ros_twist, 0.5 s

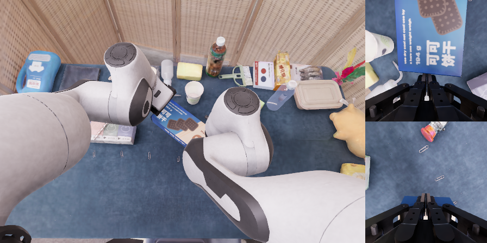R 463 -66 127, 1 4 -100, -89 46 1, 1. L 585 133 132, 14 -13 -98, -83 52 -18, 1. Camera 261 20 819, 36 2 -93, 11 -99 2

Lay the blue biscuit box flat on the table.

right_twist: {linear: {x: -0.002, y: 0.019, z: -0.053}, angular: {x: 0.00, y: 0.00, z: 0.00}}
right_gripper: {position: 0.000}
left_twist: {linear: {x: -0.002, y: 0.018, z: -0.054}, angular: {x: 0.00, y: -0.01, z: 0.00}}
left_gripper: {position: 0.000}
